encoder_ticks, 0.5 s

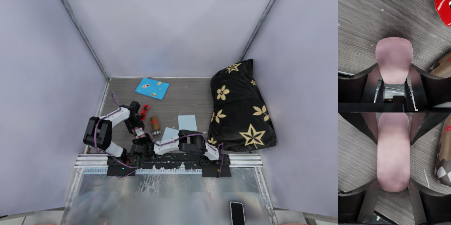R joints 87 124 79 -7 45 42, 122 181 24, 72 40 -56, 49 -87 0, 59. L joints -17 88 48 -51 -1 -45, 199 223 32, 0 1 -100, 48 -88 -1, 62. Camera -179 -15 954, 50 1 -87, 0 -100 -1
3043,3463,2943,1966,2564,2531,59,1859,3051,2600,1472,2038,1534,62

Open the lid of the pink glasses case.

3043,3463,2943,1966,2564,2533,49,2013,2897,2471,1587,2267,1701,48
